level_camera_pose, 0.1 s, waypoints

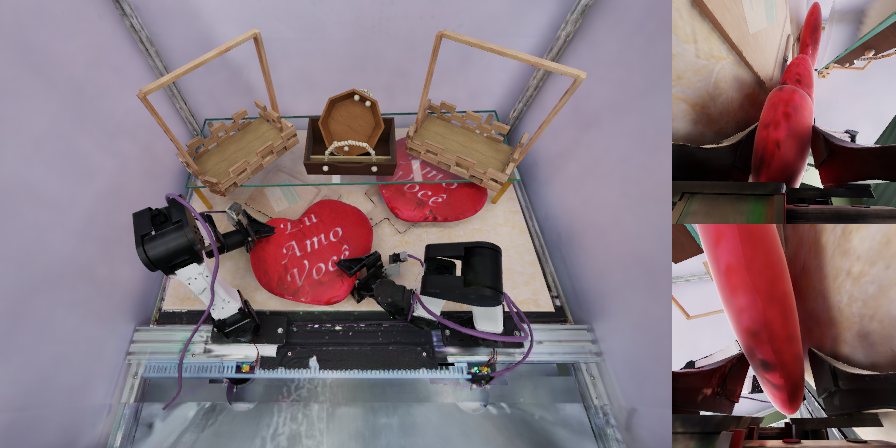R -12 809 291, -60 30 74, 13 95 -27, 87. L -216 807 404, 84 24 48, 22 -97 9, 73. Camera 863, -3 88 48, 100 4 0
R497702323440530574513595473087 L446702351584524548522403509073

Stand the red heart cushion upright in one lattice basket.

R502700318430537561528593475089 L446702351584524548521403512032
